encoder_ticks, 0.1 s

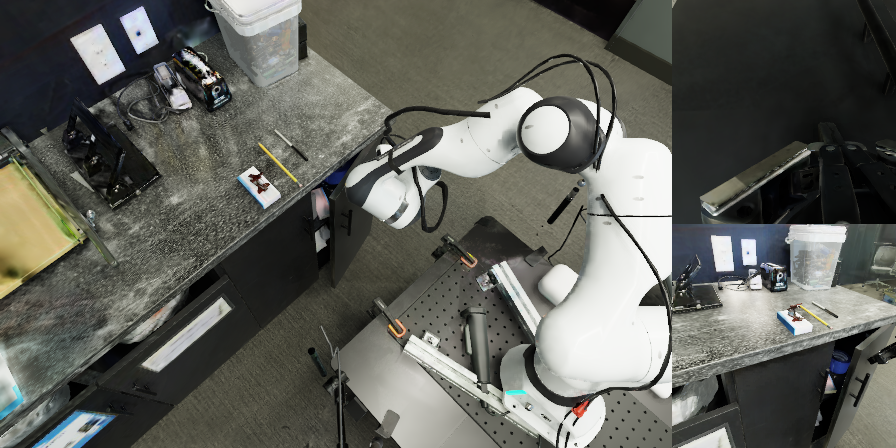R joints -39 58 39 -119 36 205 -73, 639 -43 263, 51 11 -85, -21 98 0, 0. Camera 173 422 1334, 35 -29 -89, -64 -77 0
1607,2708,2491,691,2454,4375,1214,0

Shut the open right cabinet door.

1651,2763,2487,777,2445,4413,1261,0
